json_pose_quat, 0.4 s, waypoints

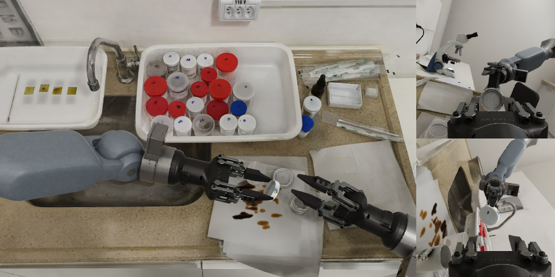R 354 -174 134, 49 87 -7, 22 -5 97, 53. L 347 -112 136, -22 -97 -9, -93 18 34, 41. Camera 121 6 836, 43 -1 -90, -1 -100 0
{"right": {"position": [0.354, -0.174, 0.134], "rotation": [0.102, 0.264, 0.683, 0.673], "gripper": 0.053}, "left": {"position": [0.347, -0.112, 0.136], "rotation": [0.592, 0.553, -0.487, 0.326], "gripper": 0.041}}

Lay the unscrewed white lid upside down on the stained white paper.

{"right": {"position": [0.398, -0.190, 0.132], "rotation": [0.081, 0.422, 0.729, 0.534], "gripper": 0.055}, "left": {"position": [0.347, -0.126, 0.112], "rotation": [0.421, 0.659, -0.564, 0.266], "gripper": 0.029}}
